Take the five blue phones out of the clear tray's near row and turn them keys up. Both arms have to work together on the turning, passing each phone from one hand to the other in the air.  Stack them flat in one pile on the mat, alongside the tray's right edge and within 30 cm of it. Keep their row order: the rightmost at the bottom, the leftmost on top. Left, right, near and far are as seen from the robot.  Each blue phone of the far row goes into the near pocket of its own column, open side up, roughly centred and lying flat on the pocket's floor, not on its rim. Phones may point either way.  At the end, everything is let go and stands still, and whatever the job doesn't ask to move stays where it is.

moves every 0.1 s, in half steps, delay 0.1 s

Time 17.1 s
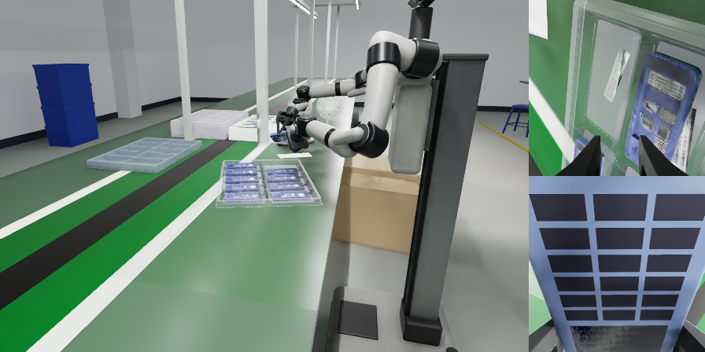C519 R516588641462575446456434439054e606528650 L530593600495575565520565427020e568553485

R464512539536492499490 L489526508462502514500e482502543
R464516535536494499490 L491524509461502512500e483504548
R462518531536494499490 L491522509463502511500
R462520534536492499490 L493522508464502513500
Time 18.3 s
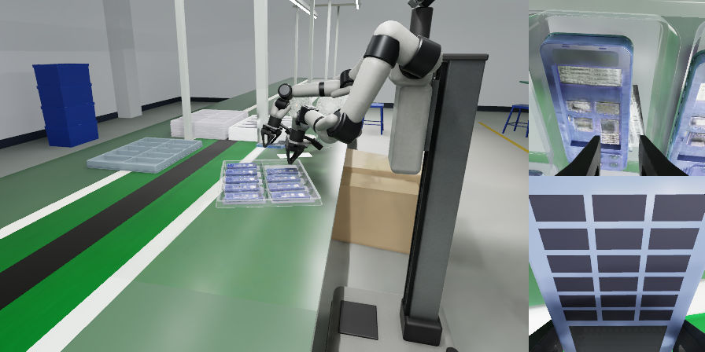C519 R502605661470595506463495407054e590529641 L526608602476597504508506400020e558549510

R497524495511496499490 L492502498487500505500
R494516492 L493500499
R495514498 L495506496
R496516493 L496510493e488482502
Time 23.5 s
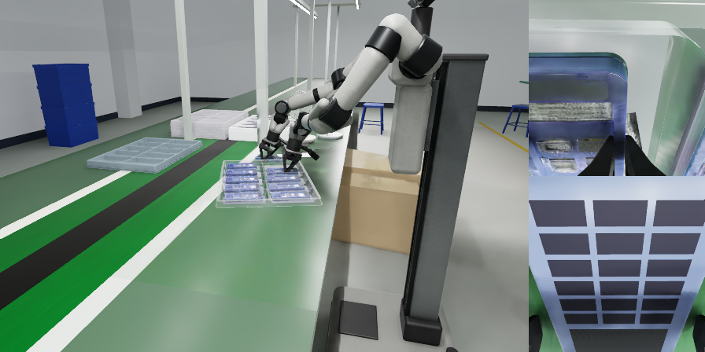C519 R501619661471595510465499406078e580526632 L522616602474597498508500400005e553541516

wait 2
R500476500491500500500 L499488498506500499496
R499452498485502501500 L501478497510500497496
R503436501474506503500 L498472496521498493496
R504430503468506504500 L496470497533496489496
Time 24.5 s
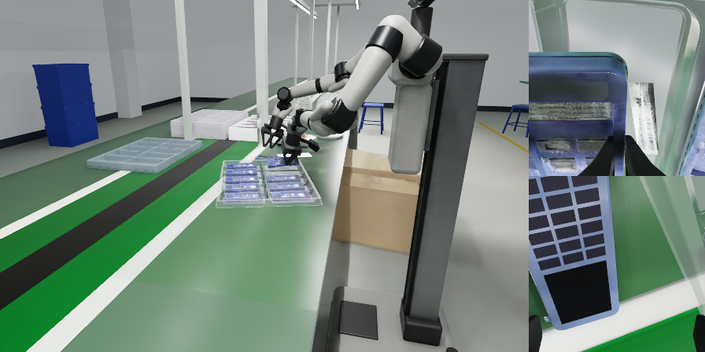C519 R505601655467591476460463416078e585520639 L523606603483594531510533406000e554541501

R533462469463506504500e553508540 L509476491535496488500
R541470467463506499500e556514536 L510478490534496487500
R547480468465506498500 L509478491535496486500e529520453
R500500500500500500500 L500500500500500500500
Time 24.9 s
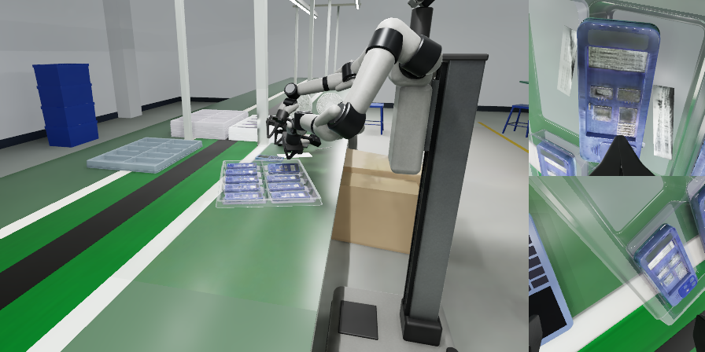C519 R510593647462580453459440431078e592520645 L525600602490584554514555418000e557543492

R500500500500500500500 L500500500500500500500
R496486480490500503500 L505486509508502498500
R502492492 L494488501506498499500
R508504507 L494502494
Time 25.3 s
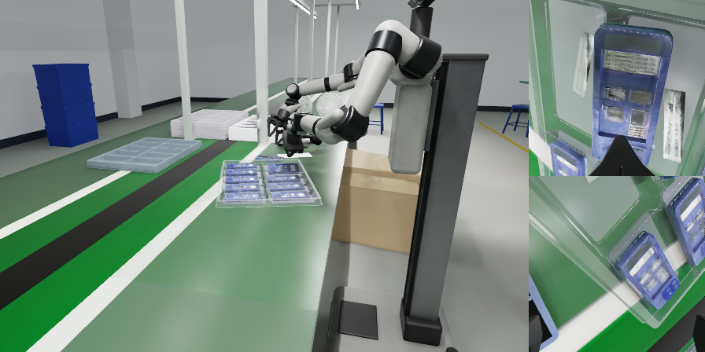C519 R509593646462580453460440431078e594521646 L525600603490583554514555418000e558544491

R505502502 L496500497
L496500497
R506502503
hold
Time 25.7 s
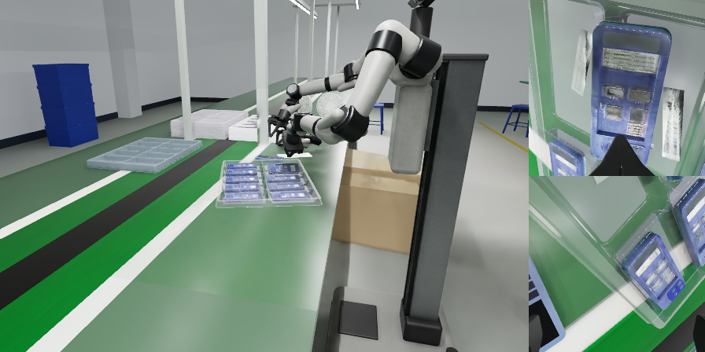C519 R510593647462580453459440431078e594521646 L525600603490583554514555418000e558544491

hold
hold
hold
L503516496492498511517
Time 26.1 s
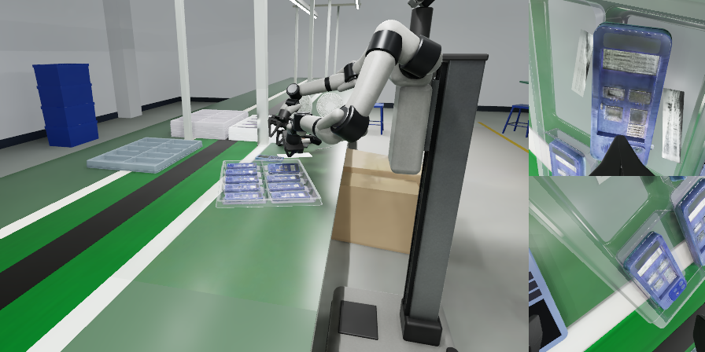C519 R510593647462580454459441431078e594521646 L525600603490583554514555418000e558545491

L508534494484496520517
L517526498487500514513
L514518506490500510500
L504516507486500517500
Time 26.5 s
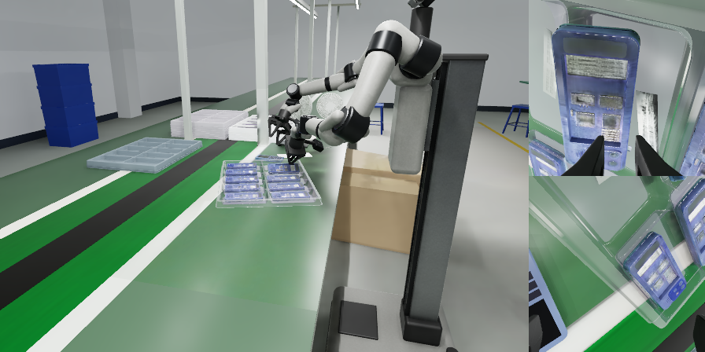C519 R510593647462580454459441431078e594521646 L525605600480587546512549413016e559545492

L511522508486500517500
L507512505493500508500
L499508507496500505500
L499510507496500505500
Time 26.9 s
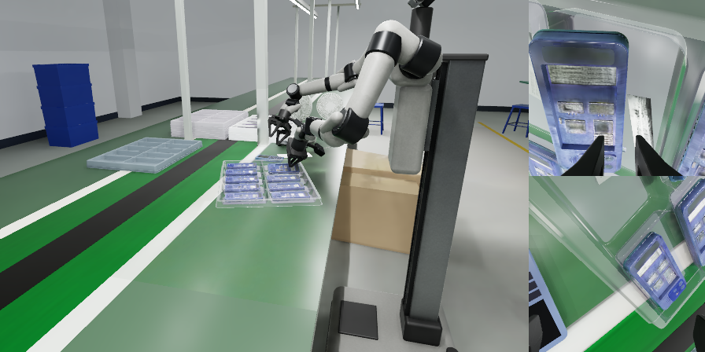C519 R510593647462580454459441431078e594521646 L526609601474588540509544410016e559546494

L498510510497500506500
L502510508496502505500
L502510508496502505500
L502510508496502505500
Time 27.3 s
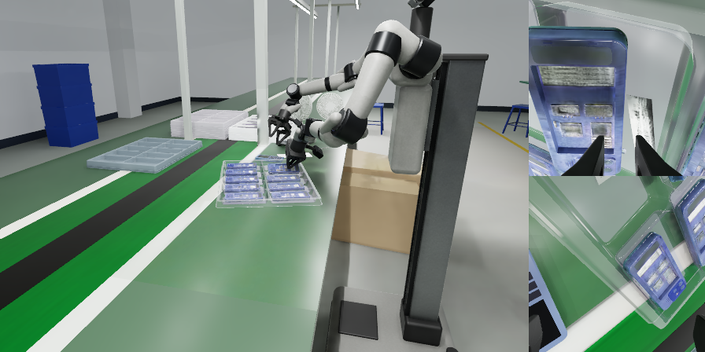C519 R510593647462580454459441431078e594521646 L524611602471588538508542409016e559547496

L504506507
L503502505
L505502504e506510503
L505500504e506510503
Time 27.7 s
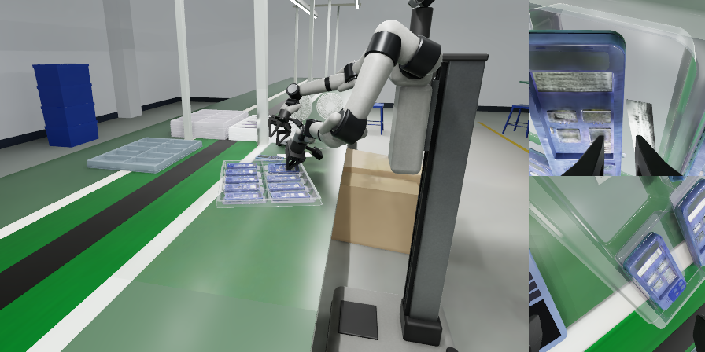C519 R510593647462580454459441431078e594521646 L524612602470588537507540409016e559548497

L507500505
L503494505
L501496506
hold
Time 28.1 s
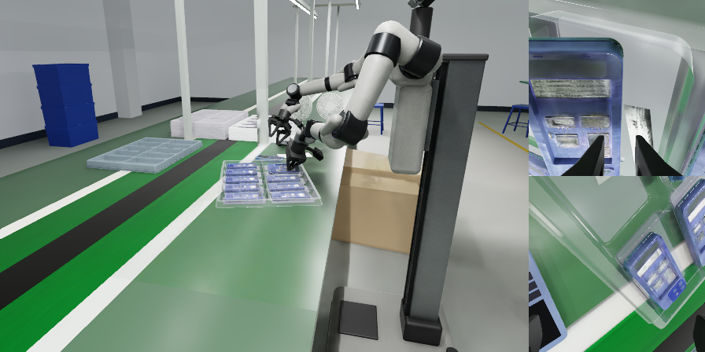C519 R510593647462580454459441431078e594521646 L525612603470588537507541409016e560548497

hold
hold
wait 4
L497510504505500502500
L497518506507500501500
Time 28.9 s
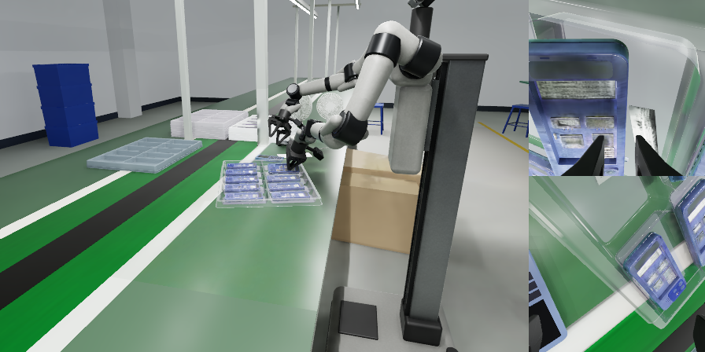C519 R510593647462580454459441431078e594521646 L525612603470588537507541409016e560549498

L498520510509502500500
L499510512507502501500
L497506511
L496506509
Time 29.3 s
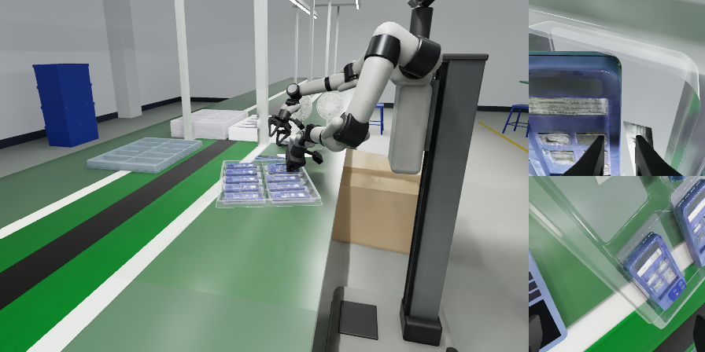C519 R510593647462580454459441431078e594521646 L524616604470587540506543410016e561550499

L496508509
L497508511
L497508511
L498506508
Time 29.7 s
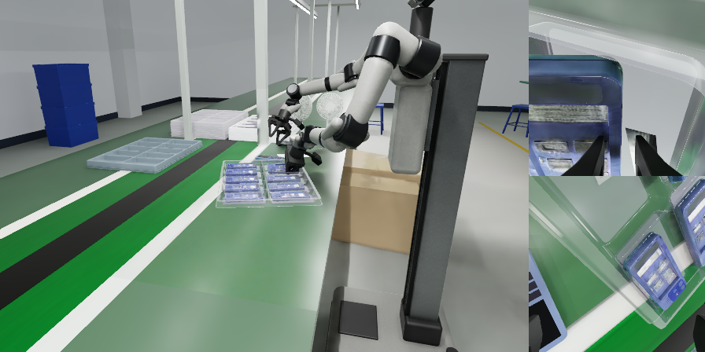C519 R510593647462580454459441431078e594521646 L523617605470587540506543410016e561551500

L500506504
L500500500500500500500
L500500500
L501498502
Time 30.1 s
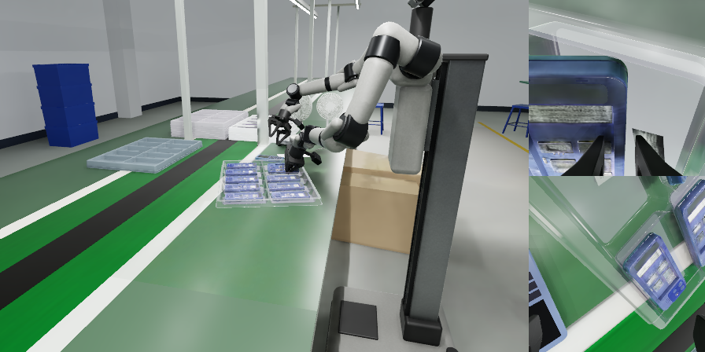C519 R510593647462580454459441431078e594521646 L524616606470586540506544410016e561551500

hold
hold
L501500502
L499502503
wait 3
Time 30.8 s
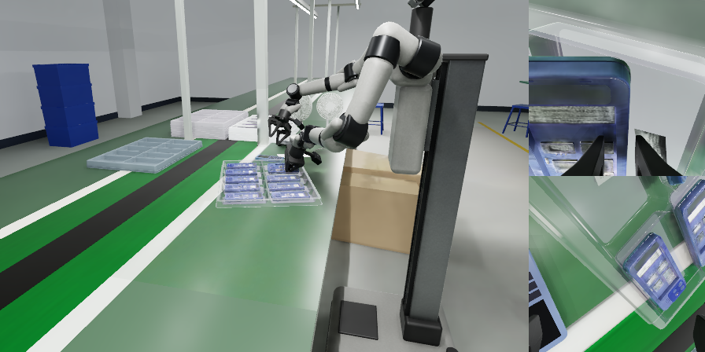C519 R510593647462580454459441431078e594521646 L523616606470586540506544410016e561551501

hold
L501502502500500500484
L501502502500500500484
hold
hold
